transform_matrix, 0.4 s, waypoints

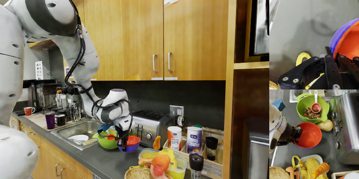R 508 -24 99, 22 5 -97, 95 20 23, 7. Camera -91 -391 489, 89 44 -9, 44 -90 -3
matrix: -0.208 0.953 0.221 0.508 0.978 0.202 0.050 -0.024 0.003 0.227 -0.974 0.099; gripper: 0.007

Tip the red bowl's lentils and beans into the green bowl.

matrix: -0.188 0.950 0.250 0.522 0.982 0.181 0.053 -0.028 0.005 0.255 -0.967 0.057; gripper: 0.000
